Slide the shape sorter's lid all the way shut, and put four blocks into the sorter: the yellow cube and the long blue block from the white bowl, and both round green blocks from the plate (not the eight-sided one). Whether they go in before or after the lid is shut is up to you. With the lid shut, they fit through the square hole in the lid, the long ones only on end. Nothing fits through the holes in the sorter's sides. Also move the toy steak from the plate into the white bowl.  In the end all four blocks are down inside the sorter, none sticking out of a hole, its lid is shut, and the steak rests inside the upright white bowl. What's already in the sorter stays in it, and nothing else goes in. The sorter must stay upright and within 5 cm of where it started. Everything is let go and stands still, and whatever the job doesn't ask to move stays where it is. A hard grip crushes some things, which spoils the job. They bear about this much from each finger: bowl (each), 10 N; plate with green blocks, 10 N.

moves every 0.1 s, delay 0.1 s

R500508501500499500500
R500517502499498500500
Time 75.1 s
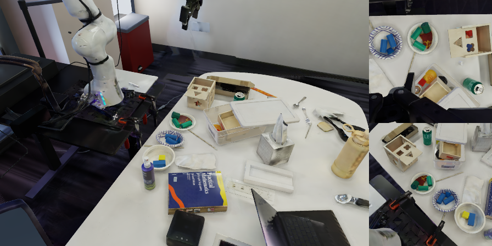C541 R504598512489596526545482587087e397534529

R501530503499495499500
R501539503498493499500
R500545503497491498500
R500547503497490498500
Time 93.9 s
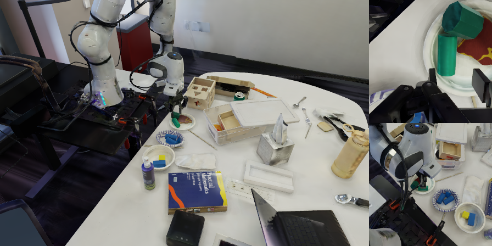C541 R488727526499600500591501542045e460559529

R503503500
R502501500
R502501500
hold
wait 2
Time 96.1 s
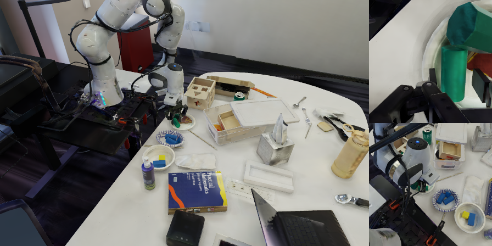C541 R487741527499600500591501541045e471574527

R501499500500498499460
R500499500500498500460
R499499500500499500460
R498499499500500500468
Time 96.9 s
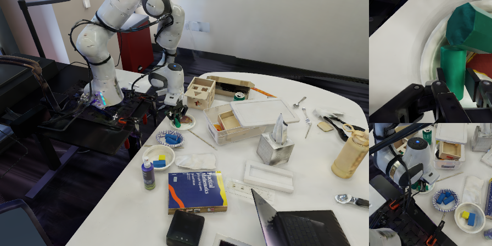C541 R488741528500600500590500543028e471574526

hold
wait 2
R500493498
R502486496
R503472493
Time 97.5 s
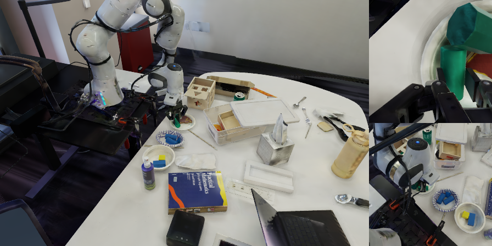C541 R488741527500600500590500543028e471573526

R505459491
R507440497500495501490
R508426505500490501490
R514421521500485501490
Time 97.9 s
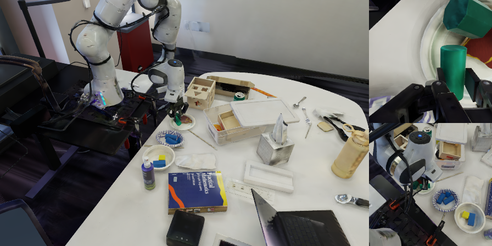C541 R489735525501600500590500543028e467567526

R518421535501482501490
R519434542501483501490
R518448542501484501490
R517462538501487501490
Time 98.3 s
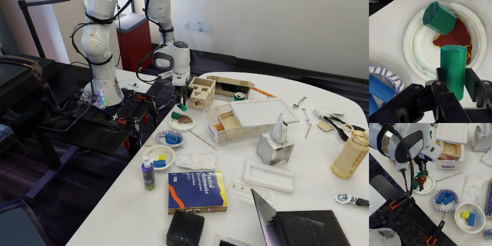C541 R497713532501600499580500560028e448549536

R519471535501488501490
R523477536500488501490
R527480537500488501490
R529482539500488501490
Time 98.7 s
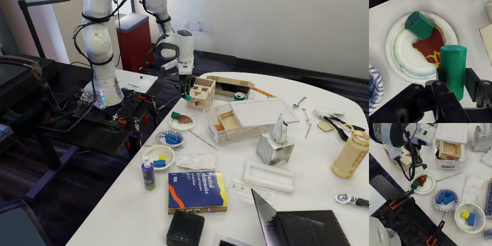C541 R502705542501600500570499572028e440545539

R530484540500488502490
R530486541500488502490
R531488542500488502490
R531492543500487501490
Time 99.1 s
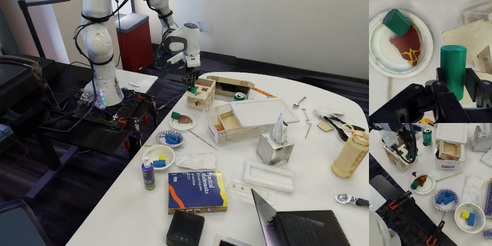C541 R509700553501600500560499580028e439545542

R532496543499486501490
R532500543499486502490
R532502543499487502490
R533504544499487502490
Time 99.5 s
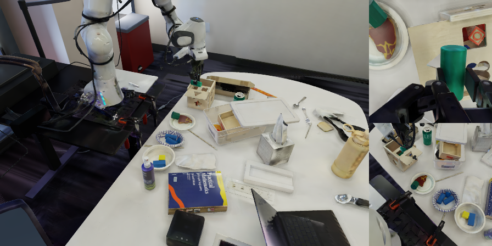C541 R517697564502600500549499587028e441547545

R532505542499488502490
R525505533499491502490
R522507530499493502490
R520507527499494502490
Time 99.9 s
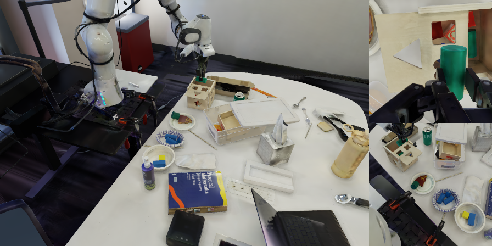C541 R525698573501600500540499592028e446550548

R518506527500494502490
R517505526500495502490
R512504520500496502490
R510505518500497502490
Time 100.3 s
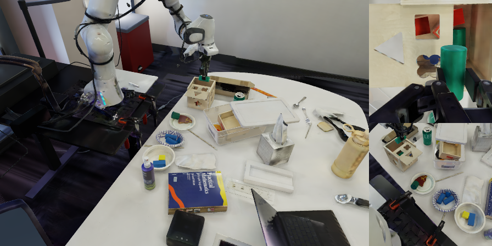C541 R529699578501600500536499593028e449553550

R508506516
R508506516
R508506517
R508506517
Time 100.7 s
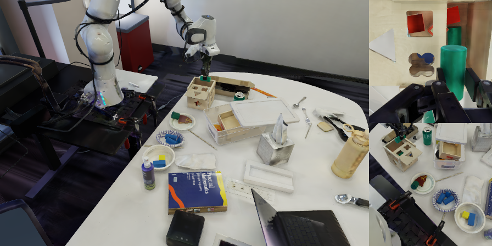C541 R531701580501600500534499594028e451555551

R508506517
R506505516
R505504514
R503502513
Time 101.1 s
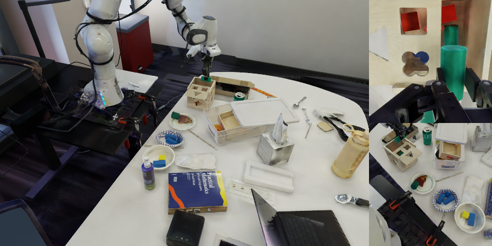C541 R532702582501600500534499594028e452557552

R503501512
R502500512
R502500511
R502500510
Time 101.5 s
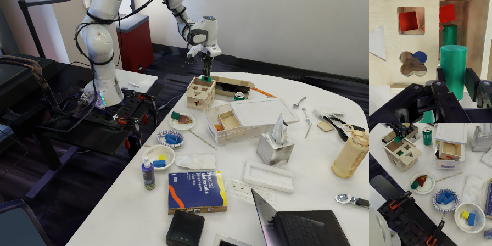C541 R532703583500600500533500594028e453557553

R501501507
R501501503
hold
hold
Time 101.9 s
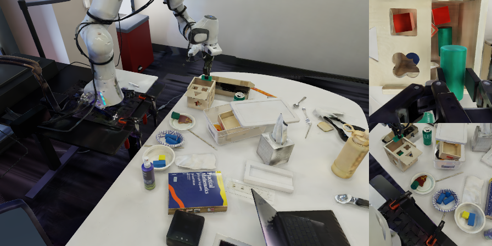C541 R533703585499600500532500595028e453558554

hold
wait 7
R499512501
R500526501500499499490
R500532501
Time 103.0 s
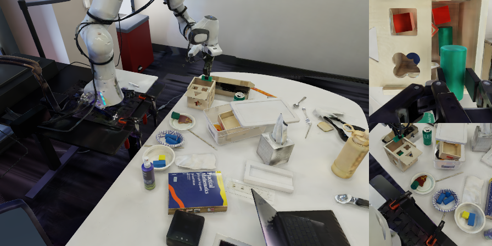C541 R533704585499600500533500594028e454559554

R502535501
R504525502
R506515504
R507507505501499499514
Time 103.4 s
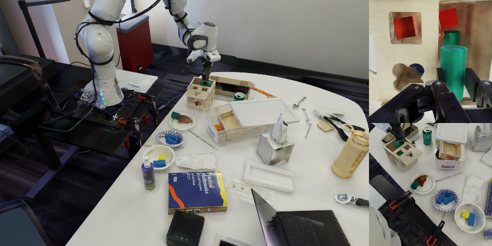C541 R532712584498600499533502594028e457563556

R506502505501499498508
R505502505501499499508
R503502504
R502503503
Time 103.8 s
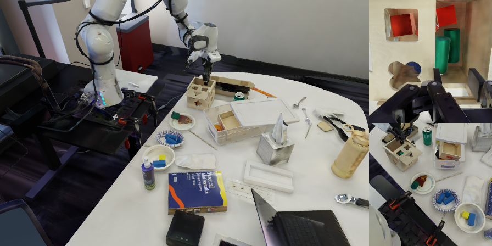C541 R533712584499600499533501594036e457564557

R502503502
R502503501
R501502500
hold
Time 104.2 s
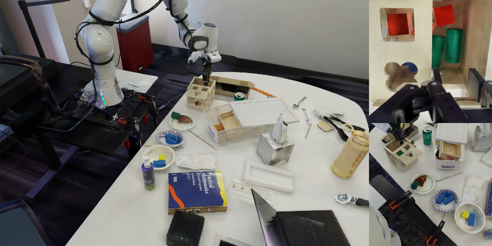C541 R533713585499600499533501594036e458564557

hold
hold
R500490499
R500481499
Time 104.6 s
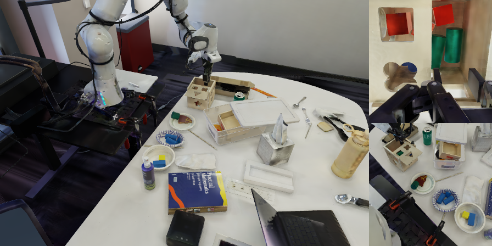C541 R533713585500600500533501594036e458564557

R493476487500503500500
R485473473500506500500
R478473463500508501500
R472478455499510501500
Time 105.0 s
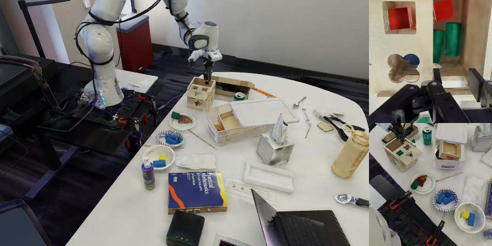C541 R534710582501600500535499594036e456562555

R469483453499511501500
R468488455500511501500
R467491456500512500500
R468492455500513500500
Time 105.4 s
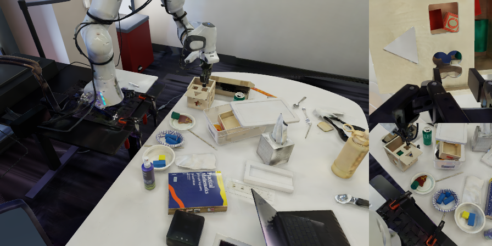C541 R529707569500600500544500590036e453557550

R469493456500513500500
R469493456500514500509
R469493456500515500509
R470494459500514500506
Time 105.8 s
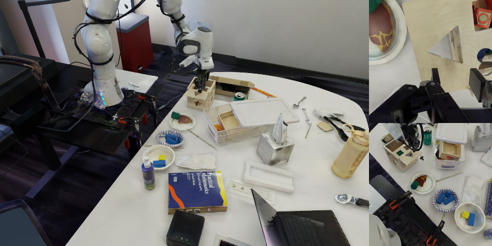C541 R523708556499600500554500584042e451553545

R470494459500515499500
R470495459500516499500
R471495461500516500500
R471496460500516500500
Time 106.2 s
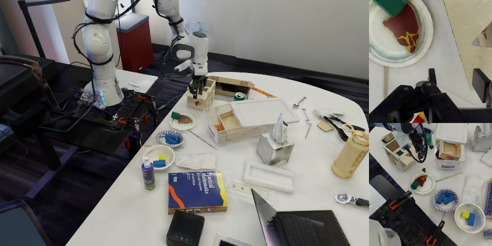C541 R517709543500600500565500576045e450551541

R471496460500517500500
R472496462500516500500
R472497461500517500500
R472497460500517499500
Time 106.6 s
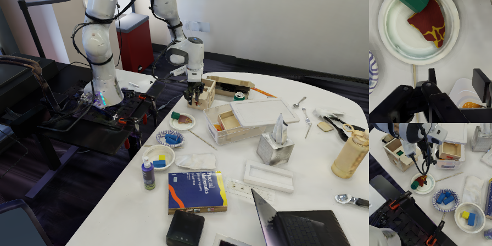C541 R511710530499600500575501566045e449550537

R473497462500516499500
R472498461500516499500
R472498461501516500500
R474498463501515500500
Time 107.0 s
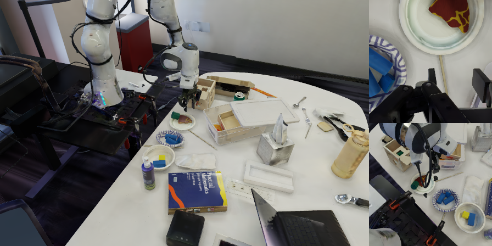C541 R505712518499600499585501552045e450550532

R474499463501514500500
R474500463501514499500
R475501466500513499500
R475503464500513500500
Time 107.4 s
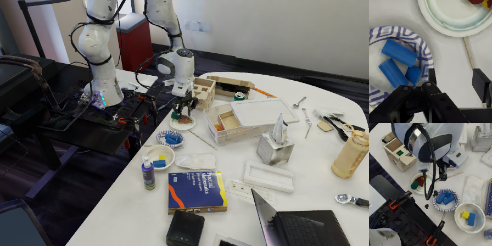C541 R499713506499600500592501540045e450550526

R475504463500513500500
R476506464500513500500
R476508463500512500500
R476509462500512500500
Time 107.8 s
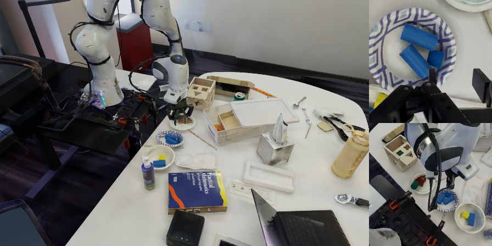C541 R493715493500600500597500525045e450551519

R477509464500511500500
R478510463500511500500
R479511462500511500500
R482512464500510500500
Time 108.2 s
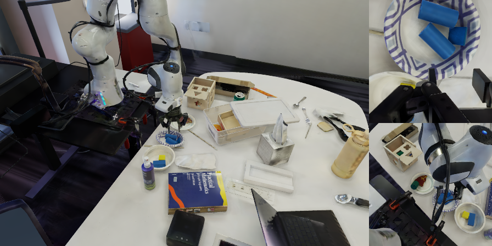C541 R486717480500600500599500513045e450552511

R483513464500509500500
R484514466500508500500
R486513470500507500500
R489512475500506500500
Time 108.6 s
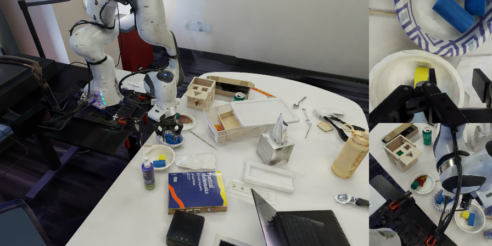C541 R480720469500600500600500503045e450555503

R493509484500504500500
R495509488
R496508491
R496508492500501500500
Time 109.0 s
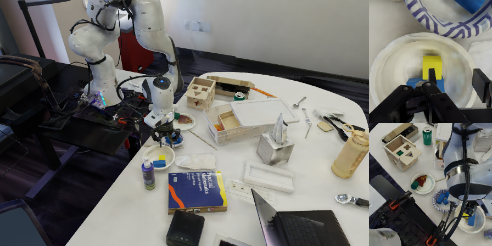C541 R477723463500600500600500498045e450558497

R496508492
R496508492
R496507492500501500500
R496507493
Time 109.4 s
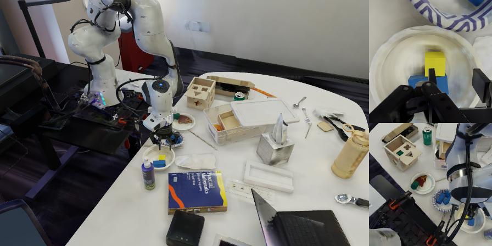C541 R476725461500600500600500497045e450560495

R496506493
R497504496
R498502498
hold
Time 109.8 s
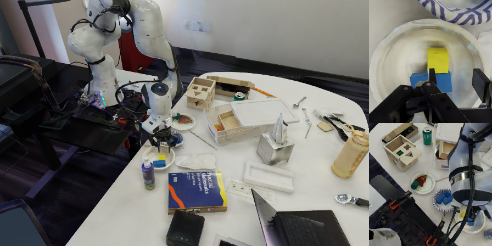C541 R475727459500600500600500496045e450561492

hold
hold
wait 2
R494502500
R489503500500499500500
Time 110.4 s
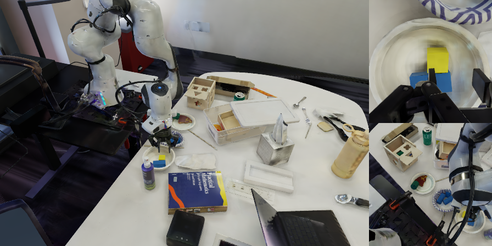C541 R476727459500600500600500497045e450561492

R487505500
R487505501500498500500
R491515502
R494525503
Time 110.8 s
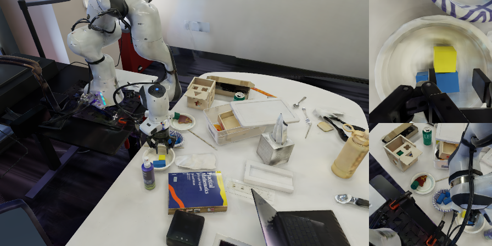C541 R473729458500600500600500498045e450563489

R497530503
R499532501
R501528499
R503523498
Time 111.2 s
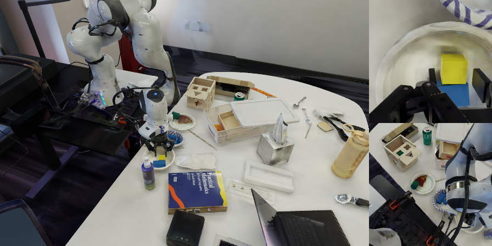C541 R471736459500600500600500498045e451568484

R503515497
R504508497
R503503498
R503501498
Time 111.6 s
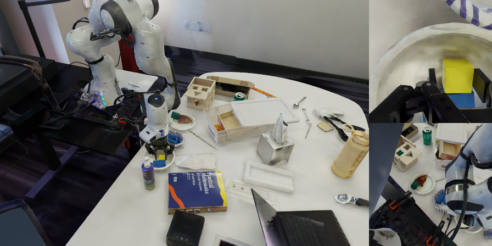C541 R471740459500600500600500498045e453573481

R502500499500499500460
R502500499500499500460
R501500499500499500460
R500500500500500500467
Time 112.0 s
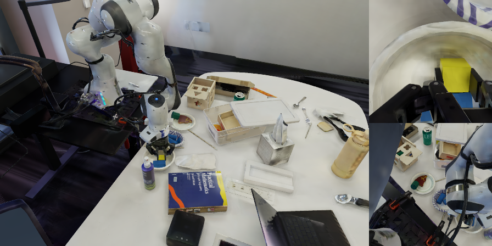C541 R472741459500600500600500498033e453573481

R500500500500500500470
R500500500500500500470
R500500500500501500470
hold
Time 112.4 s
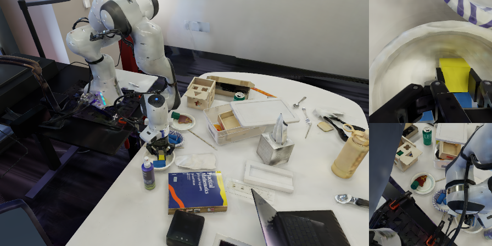C541 R472740459500600500600500499030e453573481

hold
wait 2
R500493500
R500485500
R500472500
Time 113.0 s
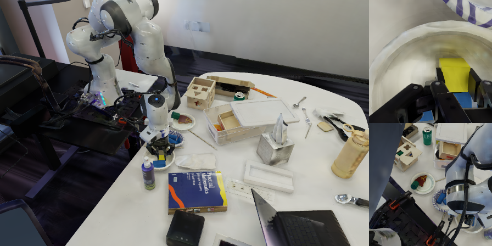C541 R472740459500600500600500498030e453573481

R499459501
R501440513501495501490
R504425525501491501490
R509423542501488501490
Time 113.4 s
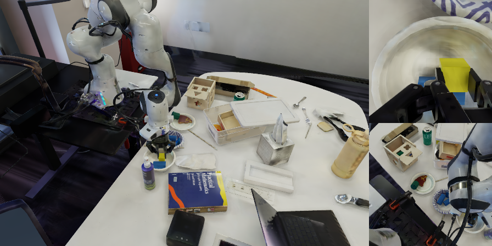C541 R472735457500600499600500499030e451568484

R506441540502491500490
R506449549502490500490
R503460548502490501490
R504465549502489501490
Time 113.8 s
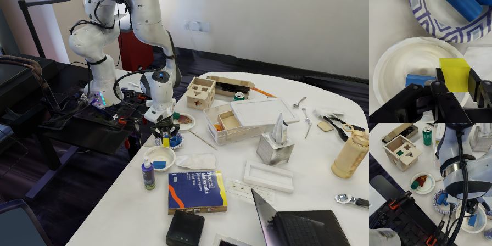C541 R478717467500600498599500512030e446553503

R507468550502490501490
R508471551502489500490
R508473551502489500490
R508476550502489500490
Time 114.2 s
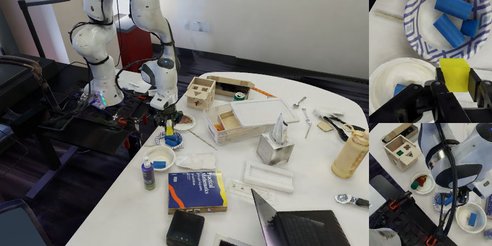C541 R482710479500600498597501524030e442547514

R508477550502488500490
R508479551502488500490
R508480550502488500490
R508481551502488500490
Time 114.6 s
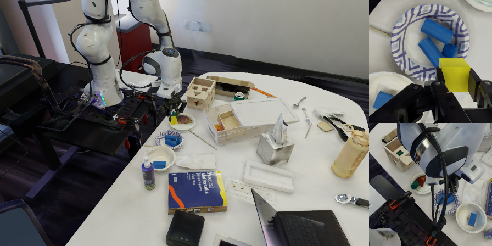C541 R486705493500600498593501536030e438543521

R508482550502487501490
R508483550502487501490
R509485550502487501490
R509486550502487501490
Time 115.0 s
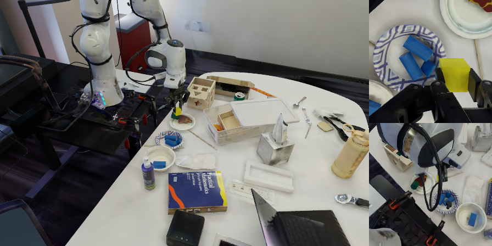C541 R491702507500600498587501549030e434541526

R509487548502487501490
R511488549502487501490
R512488550502487501490
R513489549502487501490
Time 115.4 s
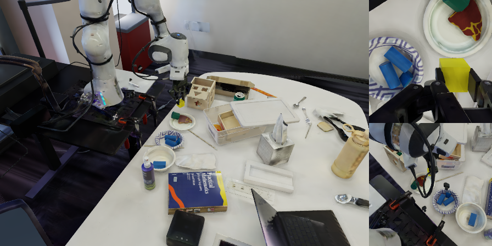C541 R494700518501600498580500559030e433540529

R513490549501487502490
R514490549501487502490
R514491548501487502490
R514493548501487502490
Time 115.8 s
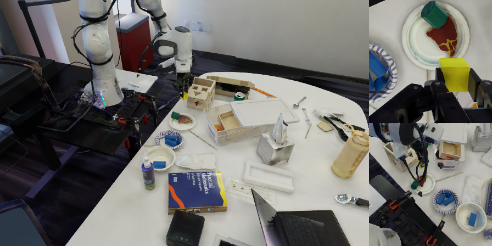C541 R499698534501600500570499571030e432540533

R514496548500487502490
R513498546500487502490
R514500546499487502490
R514502547499488502490
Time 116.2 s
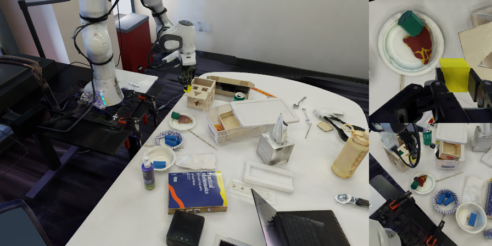C541 R504696548502600500560499580030e433541536

R515502546499488502490
R515503547500489503490
R515504548500489503490
R515505547499489503490
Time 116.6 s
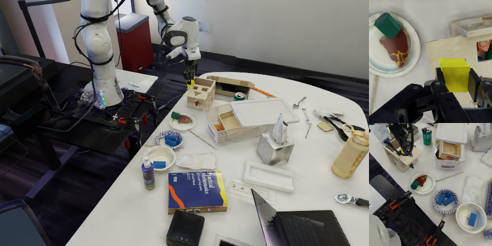C541 R508696561502600500550499587030e436543541

R516506547499489502490
R515507547499490502490
R514508544499491502490
R511507534499493503490
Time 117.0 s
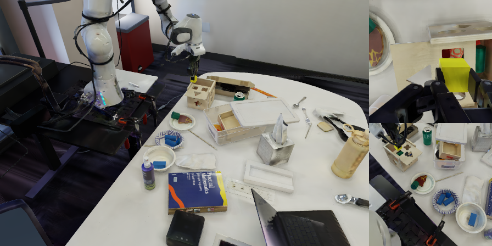C541 R513697574502600501541499591030e440546545

R509509528499495503490
R507509523499496502490
R506509521499497502490
R504509520499497502490
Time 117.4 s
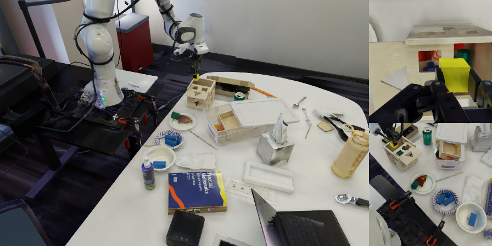C541 R516699582502600500536499593030e444549549

R503507518
R502506516
R501505514
R501504514
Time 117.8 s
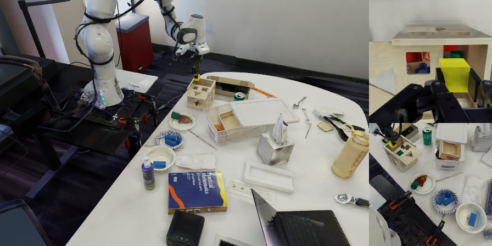C541 R518702586501600500534499594030e446552551

R500504514499499502490
R500503513
R499501510
R498500508
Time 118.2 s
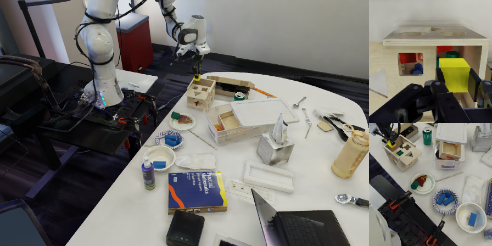C541 R519703588501600500534499594030e448553552

R497499506
R497499506
R497499505
R497499505
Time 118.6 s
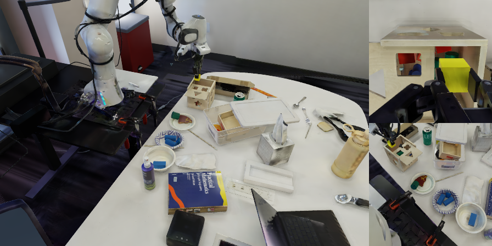C541 R519703589501600500533500594030e448553553

R498499503
hold
hold
hold
